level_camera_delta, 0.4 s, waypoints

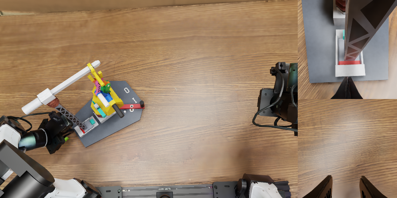R 303 663 224, 4 89 45, 100 0 -9, 32. L -306 847 175, 56 75 35, 58 -5 -82, 0. Camera 900, -3 94 33, 100 4 0

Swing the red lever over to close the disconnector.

R500500500500500500501 L488497497502500502542
